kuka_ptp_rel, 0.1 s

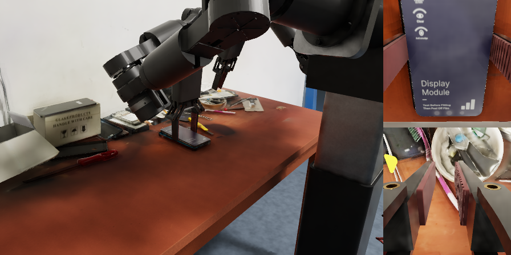R joints -57 109 96 -114 -16 120 16, 475 -137 113, 35 0 -94, 0 -100 0, 19. L joints 27 84 -39 -84 -55 103 -80, 404 126 18, 4 2 -100, -6 -100 -3, 74. Camera -282 869 478, 61 -69 -40, -75 -66 0

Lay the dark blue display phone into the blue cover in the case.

R: GRIP(20.5)
L: PTP_REL {A1 0.33, A2 -0.30, A3 -0.76, A4 0.54, A5 -0.70, A6 -0.68, A7 1.10}
L: GRIP(70.1)
